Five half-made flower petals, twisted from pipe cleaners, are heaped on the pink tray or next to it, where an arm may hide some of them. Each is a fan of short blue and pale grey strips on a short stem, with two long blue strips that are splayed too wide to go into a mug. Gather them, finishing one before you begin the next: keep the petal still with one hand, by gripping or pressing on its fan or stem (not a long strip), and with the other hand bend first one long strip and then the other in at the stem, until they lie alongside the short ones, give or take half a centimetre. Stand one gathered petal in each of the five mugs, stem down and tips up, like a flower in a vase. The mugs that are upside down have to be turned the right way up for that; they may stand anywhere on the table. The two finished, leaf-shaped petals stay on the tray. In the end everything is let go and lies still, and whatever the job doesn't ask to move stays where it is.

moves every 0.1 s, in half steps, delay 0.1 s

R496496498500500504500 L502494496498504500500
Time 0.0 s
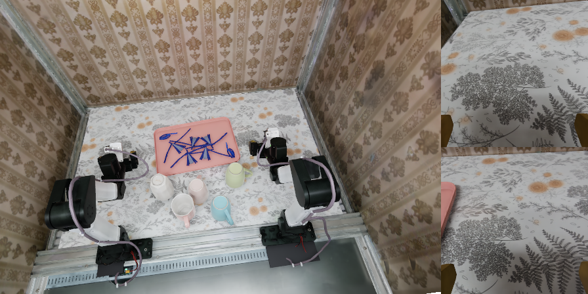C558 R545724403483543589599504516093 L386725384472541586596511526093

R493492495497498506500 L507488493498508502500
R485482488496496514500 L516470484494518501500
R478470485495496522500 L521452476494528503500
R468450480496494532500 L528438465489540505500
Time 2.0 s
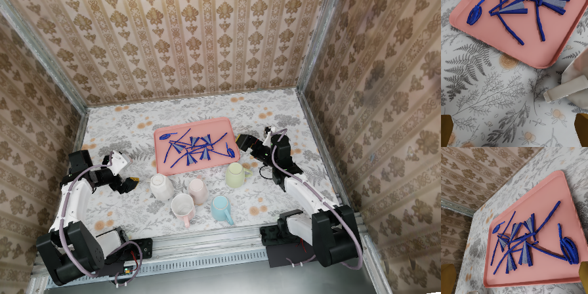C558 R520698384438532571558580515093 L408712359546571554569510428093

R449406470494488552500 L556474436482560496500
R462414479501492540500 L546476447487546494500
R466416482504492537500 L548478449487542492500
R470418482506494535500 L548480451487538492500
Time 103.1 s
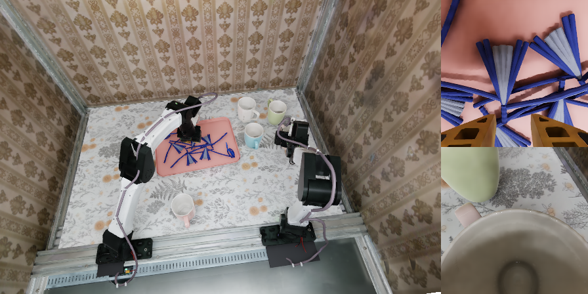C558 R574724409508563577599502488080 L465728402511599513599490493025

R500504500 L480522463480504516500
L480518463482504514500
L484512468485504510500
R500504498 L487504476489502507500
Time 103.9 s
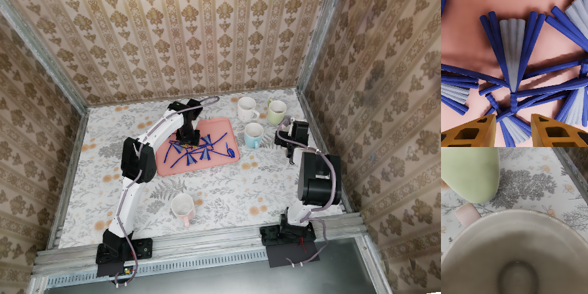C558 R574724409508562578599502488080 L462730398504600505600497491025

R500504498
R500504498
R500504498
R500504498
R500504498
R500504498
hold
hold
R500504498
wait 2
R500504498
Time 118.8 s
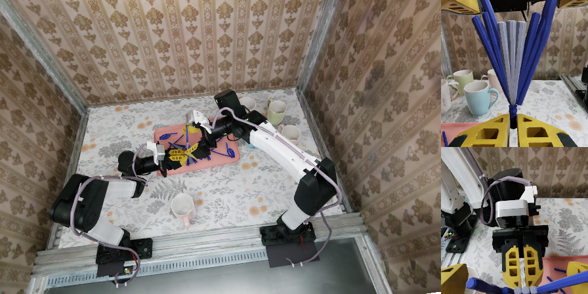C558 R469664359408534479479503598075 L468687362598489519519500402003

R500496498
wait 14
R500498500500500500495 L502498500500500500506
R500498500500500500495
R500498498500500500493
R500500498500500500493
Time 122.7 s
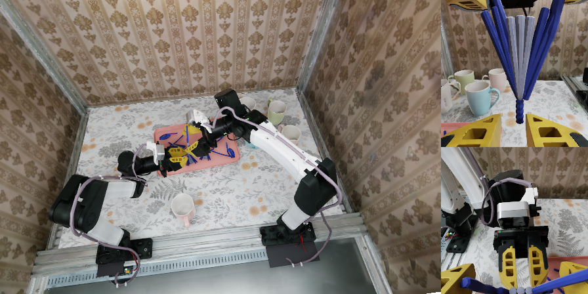C558 R469662359408534479479502598063 L467687363597489520520499402016

R542498537498514498500 L463518522504502519500
R549498548498518498500 L468524531509506527500
R551502562498524496500 L478522548514510536500
R550508568498526496500 L485522561517512542500
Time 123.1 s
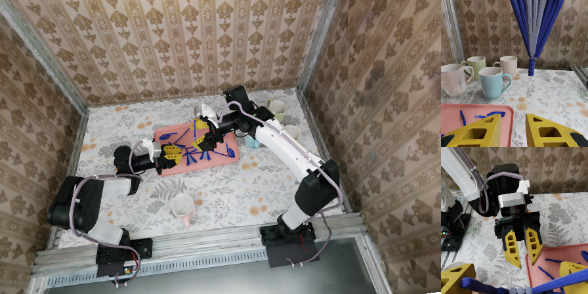C558 R475662366407535487488504599063 L461692369597498526526499403016

R538510557498522496500 L491522543512512536500
R537516563497526494500 L490534531508514535500
R538522571497530492500 L489548529502514536500
R538524575495530491500 L488544533502512534500
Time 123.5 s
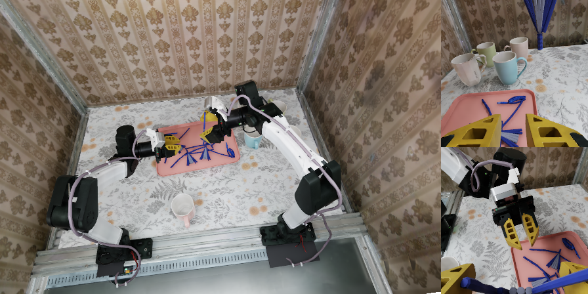C558 R482662374407536497499504600063 L459693379596514525523512403016

R539528583495534491500 L486542533502510536508
R540532589493536491500 L487544525502512536508
R536536589493534491500 L487538523502512532500
R537538599493536491500 L486538520502512534500
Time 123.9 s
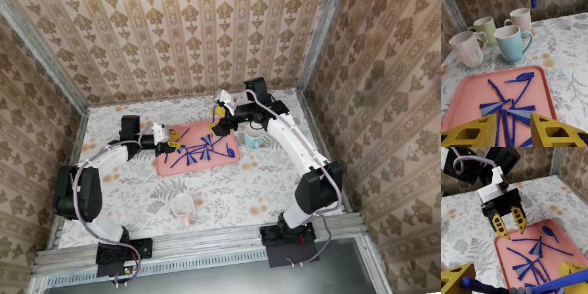C558 R489663383408539510513506599063 L457699387592532523518517403024

R538538603493538491500 L486538520502514536500
R535534599495536493500 L488530519502514532500
R539532601497538494500 L490528519502514532500
R540532603497540494500 L490532517502514532500
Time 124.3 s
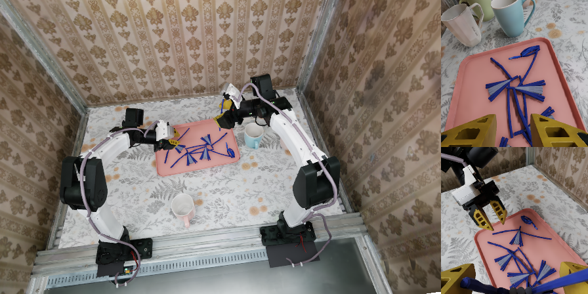C558 R495667394412543522528508596063 L455704392585549521512522403024

R541530601497538494500 L494528517502514530500
R544532604497538494500 L494528519502514530500
R546532608497540492500 L498528520502516532500
R543532602499538494500 L502524518501516528500
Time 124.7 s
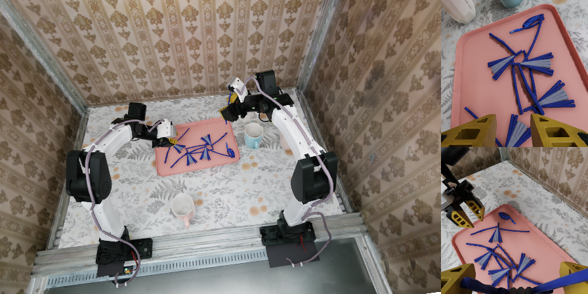C558 R501669405418546535543509590063 L451709397575563520505525403024

R544534604499538494500 L500526520500514530500
R548534604497540494500 L498528520500514532500
R546532602499538494500 L500526518500514530500
R550532605499540494500 L498528520500514530500
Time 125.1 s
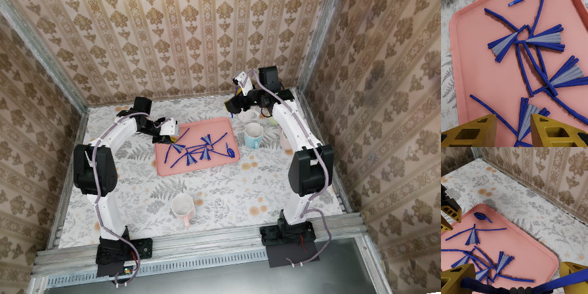C558 R507672416426550546557509582063 L449713402563575519496528404024

R552534605497542494500 L496530518498516532500
R551532601499540494500 L496526518499514530500
R554536603499542494500 L492526513496516532500
R556540603497542494500 L487528509496520534500
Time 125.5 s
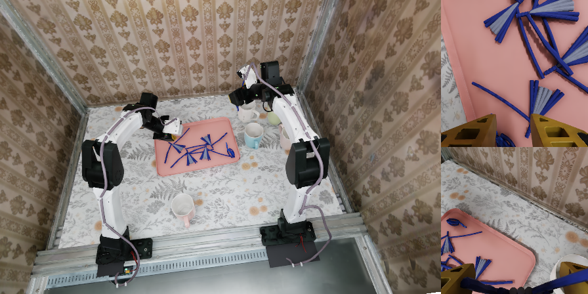C558 R512674427436553555569508572063 L447717407549585519487528405024

R551538597499538494500 L489524505495518530500
R553546595499538494500 L482528502492522533500
R554556593497540494500 L474530497490524537500
R550568588499536494500 L470532499489528541500
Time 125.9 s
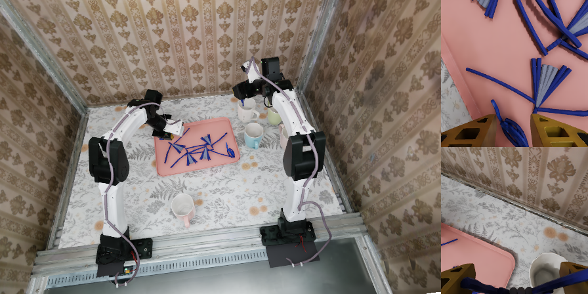C558 R518677438446555563579507561063 L444720411534593516476525406024

R547578582500534496500 L466536494487530545500
R537564561500526496500 L479530488486524531500
R528566550502520498500 L484534484485520526500
R522576539500516498500 L488534482484518520500
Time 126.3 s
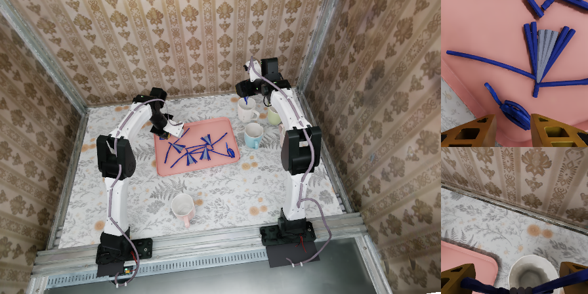C558 R522682445454557568585506553063 L438724413516598512463517409024

R520586535500514498500 L491534489486516518500
R518588532498512498500 L497536488484514514500
R519580530498512498500 L502534484485512508500
R517570530500512498500 L508530485485512504500
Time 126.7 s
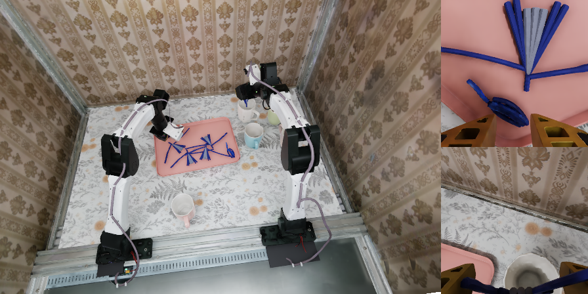C558 R523688446455557569586506551063 L435728413506599508458510410024

R517566528500510498500 L510526485486510502500
R517564526500510500500 L512524487488508501500
R517566524498510500500 L512524485488508501500
R517568524498510498500 L514526484486508500500
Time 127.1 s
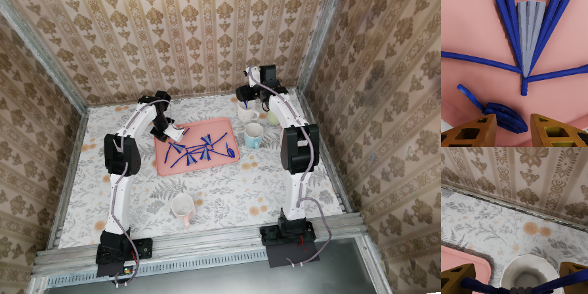C558 R523691447455556570586505551063 L435731413504600506456507410024

R517566524498510498500 L514526484486508498500
R518562522498510498500 L516522484488506499500
R518558522498510498500 L514516482488506497500
R518554520498510498500 L514510484490506497500
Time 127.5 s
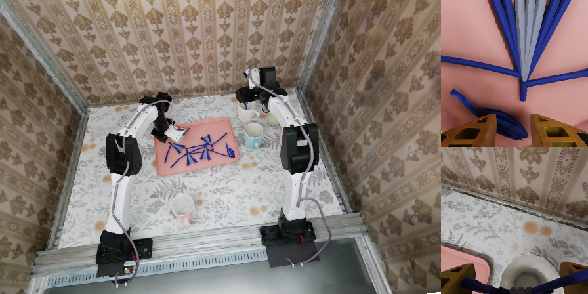C558 R523692447455556570586505551063 L435733414503600504456505410024

R518554520496510498500 L514510484490506497500
R518554520496510498500 L514510484490506497500
R518554520496510498500 L514510484490506497500
R516548516496508500500 L514510485490506497500
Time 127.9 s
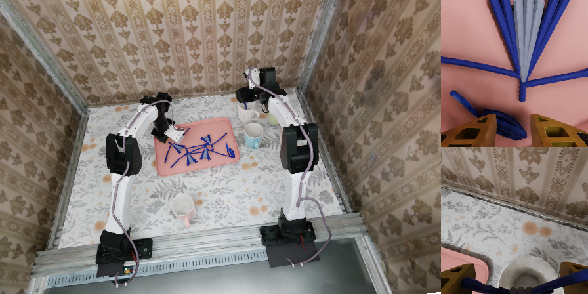C558 R523694448456556570586505551063 L435734413502600503455504411024

R511530511498506500500 L511508489492504497500
R505504507 L507504493495502495500
R499488506 L505498495
R498488502 L504496498
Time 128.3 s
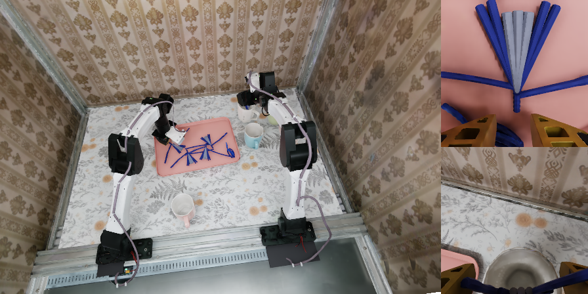C558 R525700450459558570588505547063 L436735412502600500454501411024

R498492498 L504496500
R498494498 L502498502
R498494498
R498494498
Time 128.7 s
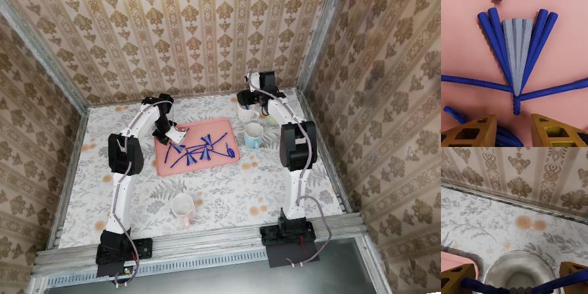C558 R525700450459557571588505547063 L437735411504600499453501412024

R498494498
R498496498
R498496498
R498496498
R498496498
R498496498
R498496498
R498496498
R498496498
R498496498
R498504498 L500502502
R498512498 L498506502
R498528500 L498510500500500502500
R498536500 L498514500
R496536502 L498518500498500502500
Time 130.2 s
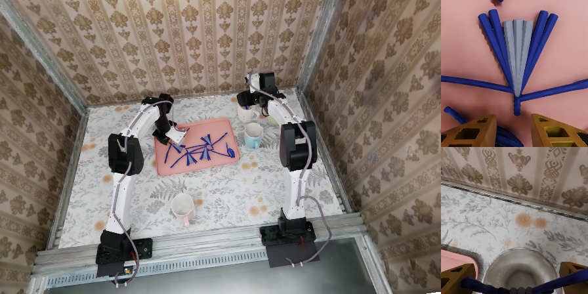C558 R525702449459558570588505547063 L437735411504600499453501412024

R497532506 L496520500
R497530508 L496522500
R497530510 L496524500496500502500
R497534508 L496524500
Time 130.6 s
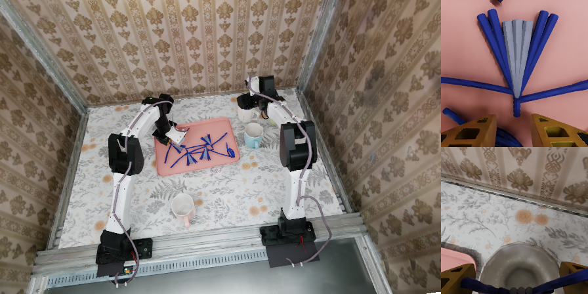C558 R525705449459558571588505547063 L437735411504600499453501412024

R497534508 L496522500
R497540506 L496516502
R497542506 L496512502
R497542506 L496512502
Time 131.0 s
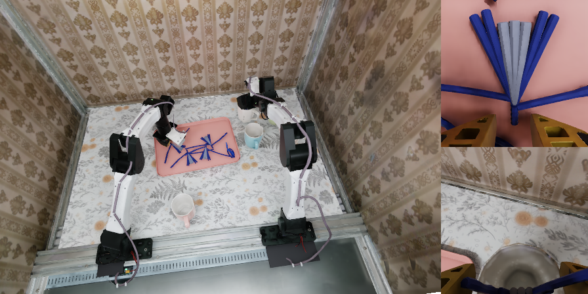C558 R525705449459556572588504547063 L437737411504600497453499412024

R497540506 L496512502
R499538506 L496512502
R500540504 L496512502
R498540504 L496512502
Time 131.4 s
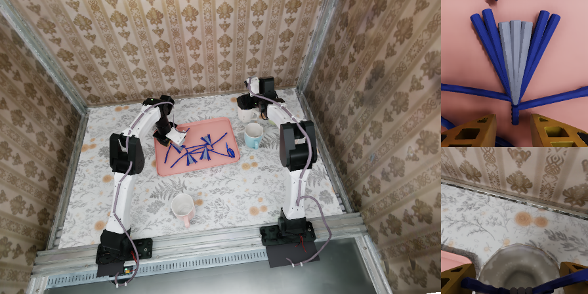C558 R525705450459556572588504547063 L437737411504600497453499412024

R498536502 L496512500
R500522502 L496512498
L496510498
L496506500
